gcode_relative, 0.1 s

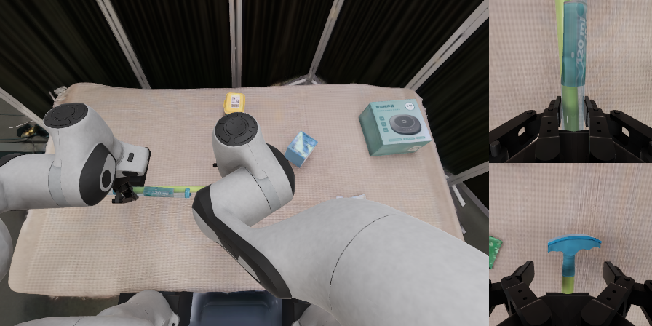R 357 13 155, 1 -1 -100, -99 -13 -1, 85. L 328 303 141, -13 -1 -99, -99 -4 13, 25. Camera 150 -5 853, 37 1 -93, 6 -100 1

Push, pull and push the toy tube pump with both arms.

T1 G91 G1 X16.5 Y-19.2 Z0.9 A-0.2 B-0.1 C5.9 S84.9
T2 G91 G1 X-2.6 Y4.3 Z5.7 A0.0 B0.0 C0.0 S0.3
